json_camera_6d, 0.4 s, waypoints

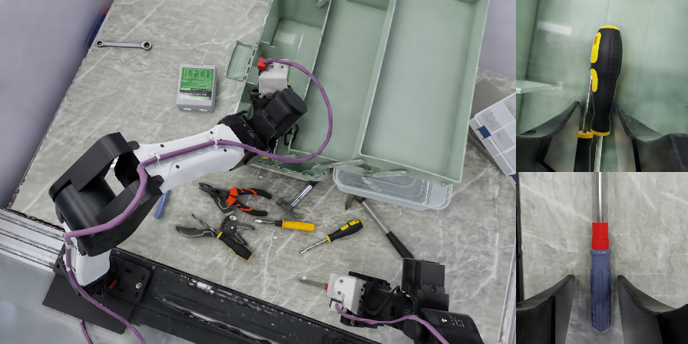R 196 262 707, -57 6 82, 24 -94 23, 41. L 47 -138 780, 21 -57 79, 98 7 -21, 32. Camera 763, 1 -21 -98
{"right": {"position": [0.196, 0.262, 0.707], "rotation": [-0.789, -0.326, -0.521, 0.237, -0.944, 0.230], "gripper": 0.041}, "left": {"position": [0.047, -0.138, 0.780], "rotation": [-0.060, -0.816, -0.574, 0.976, 0.073, -0.205], "gripper": 0.032}}

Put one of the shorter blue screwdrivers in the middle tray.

{"right": {"position": [0.194, 0.257, 0.710], "rotation": [-0.789, -0.316, -0.528, 0.237, -0.948, 0.213], "gripper": 0.037}, "left": {"position": [0.047, -0.139, 0.776], "rotation": [-0.066, -0.810, -0.583, 0.977, 0.068, -0.204], "gripper": 0.032}}
